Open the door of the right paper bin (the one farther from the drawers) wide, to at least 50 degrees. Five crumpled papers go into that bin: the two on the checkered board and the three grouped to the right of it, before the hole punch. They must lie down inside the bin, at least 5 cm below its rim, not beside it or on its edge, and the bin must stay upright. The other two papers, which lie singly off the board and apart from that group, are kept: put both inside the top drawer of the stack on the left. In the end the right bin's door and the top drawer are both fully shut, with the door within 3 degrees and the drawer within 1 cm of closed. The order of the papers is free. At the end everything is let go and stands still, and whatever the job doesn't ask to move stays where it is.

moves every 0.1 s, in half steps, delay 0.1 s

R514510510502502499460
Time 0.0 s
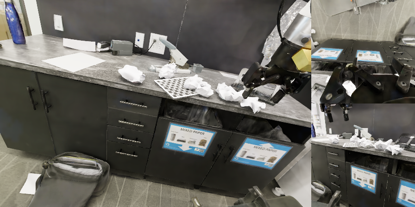C532 R586547346505598519400504506088e593456217

R527522517504504499460
R561546535509510498460
R591568549514514495460
R620588558516518494460
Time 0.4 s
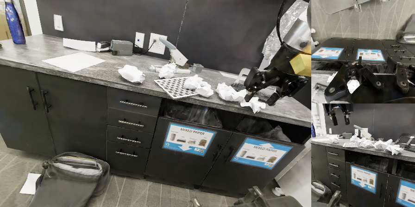C532 R590549349506597522400504509064e592455220

R633600563518518494460
R641604563520518495460
R646604562519518496460
R646606560521516497468
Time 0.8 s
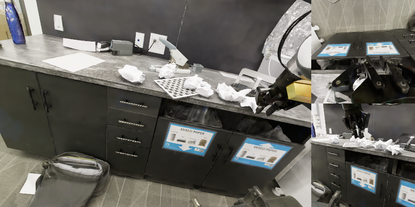C532 R609562358511594531402505520028e590449235

R648608560521516497477
R648610560521514497486
R647612562521514497495
R649610571522512495500
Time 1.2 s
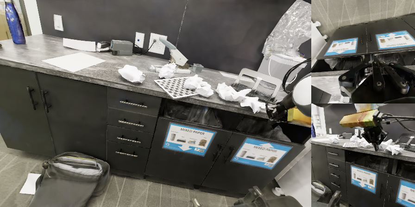C532 R630576365516590542405503530000e595446261

R652612576523512491500
R651614582521510489500
R650618586522510487500
R646618593524508485500
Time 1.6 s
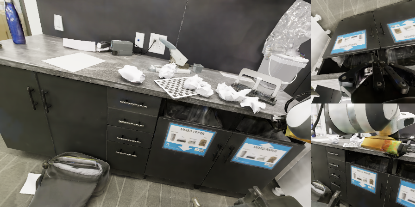C532 R648588373521584550407501537000e607451286

R644616601527508484500
R640616610529508484500
R636612617529508484500
R625608629530508485500
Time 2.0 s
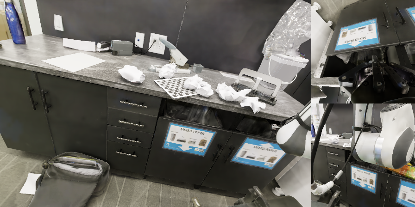C532 R668604384529576558409502542000e621470309

R616602641534508488500
R598590641531508491500
R589580635531508493500
R575564617524506494500
